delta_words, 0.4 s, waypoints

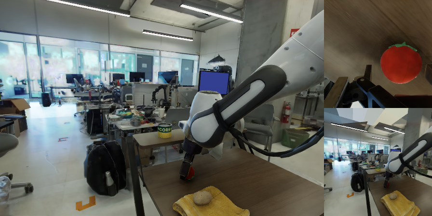R 106 373 587, -15 97 18, -37 12 -92, 81. Camera 395, 1 18 98, 100 -3 0

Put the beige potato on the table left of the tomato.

R right 7 up 58 near 21 ccw 2 close 7
